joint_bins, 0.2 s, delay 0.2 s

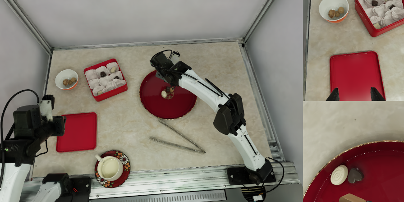R joints 40 145 136 -54 25 61, 497 -71 98, 58 -6 -81, -38 -90 -21, 26. L joints -4 50 51 -52 0 0, 246 386 207, 62 -3 -79, -6 -100 0, 37. Camera -10 37 927, 40 -2 -92, -6 -100 0

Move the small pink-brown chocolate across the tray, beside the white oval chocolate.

136 124 122 126 126 114 66 128 128 128 128 128 128 102
